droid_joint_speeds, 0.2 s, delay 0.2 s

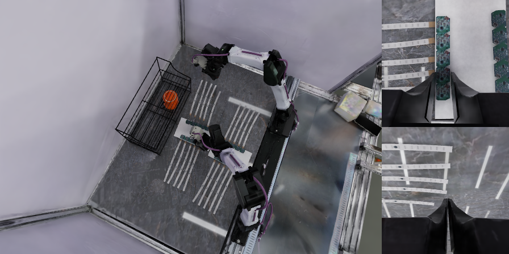R joints -7 126 105 -55 -4 -13, 453 -358 73, 27 4 -96, 12 -99 -1, 0. L joints -46 117 67 -2 -34 -33, 379 28 25, 75 2 -66, 1 -100 -2, 23. Camera 305 291 1142, 12 -28 -95, -91 -42 1

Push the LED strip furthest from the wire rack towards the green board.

[-0.01, 0.51, 0.69, -0.13, -0.03, 0.00, 1.00, 0.00, 0.03, -0.03, 0.08, 0.01, 0.01, 1.00]
